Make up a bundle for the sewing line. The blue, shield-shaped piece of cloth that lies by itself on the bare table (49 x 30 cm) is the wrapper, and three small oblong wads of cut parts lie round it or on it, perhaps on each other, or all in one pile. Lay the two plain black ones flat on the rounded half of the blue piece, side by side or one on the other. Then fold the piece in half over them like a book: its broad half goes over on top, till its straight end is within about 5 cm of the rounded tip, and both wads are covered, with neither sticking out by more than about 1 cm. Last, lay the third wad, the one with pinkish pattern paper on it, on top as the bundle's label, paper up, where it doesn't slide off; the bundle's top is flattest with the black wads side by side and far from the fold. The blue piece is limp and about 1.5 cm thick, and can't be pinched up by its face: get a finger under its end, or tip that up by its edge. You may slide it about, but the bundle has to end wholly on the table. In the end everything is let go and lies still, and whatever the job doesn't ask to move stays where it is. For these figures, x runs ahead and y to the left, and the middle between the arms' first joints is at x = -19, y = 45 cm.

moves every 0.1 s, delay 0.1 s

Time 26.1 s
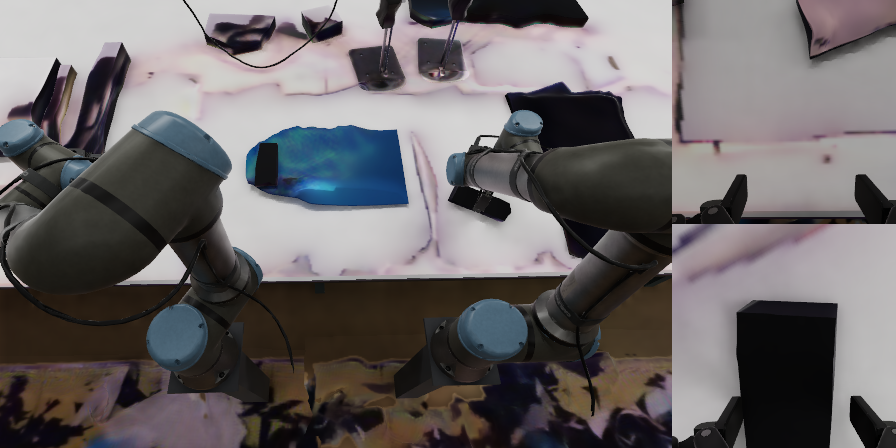C561 R616744400500600500544500590087 L359719368500600500600500500088

R500503499500500500460
R500499499500500500460
R500499500500500500460
R500500500500500500460
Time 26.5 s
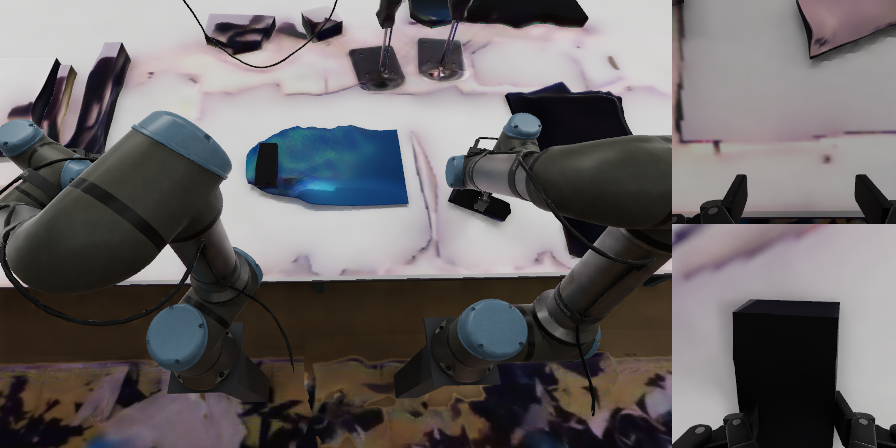C561 R616745400500600500544500590058 L359719368500600500600500500088

R500500500500500500460
R500500499500500500460
R500500499500500500460
hold
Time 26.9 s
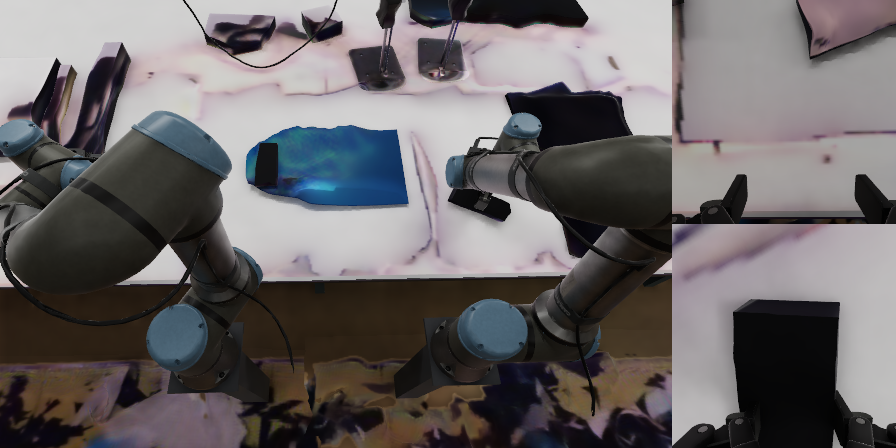C561 R616745400500600500544500590057 L359719368500600500600500500088

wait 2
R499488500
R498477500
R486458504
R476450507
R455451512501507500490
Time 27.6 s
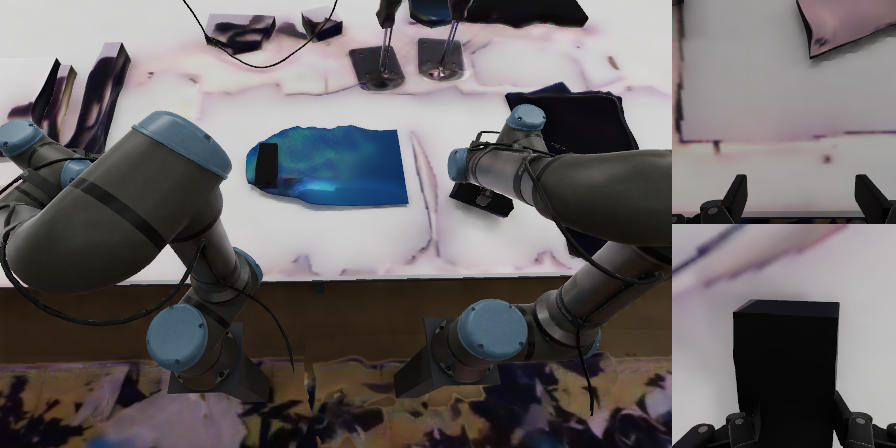C561 R612733400500600499544501590057 L359719368500600500600500500088

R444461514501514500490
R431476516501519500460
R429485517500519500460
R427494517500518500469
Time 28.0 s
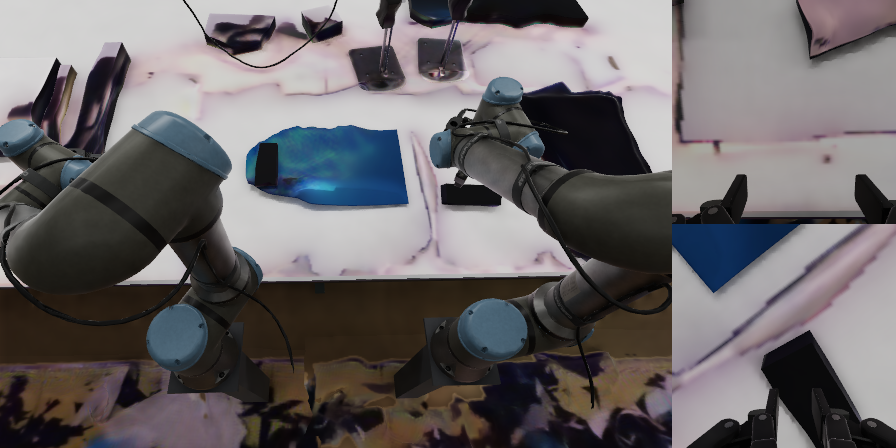C561 R590722406500600500561500579017 L359719368500600500600500500088

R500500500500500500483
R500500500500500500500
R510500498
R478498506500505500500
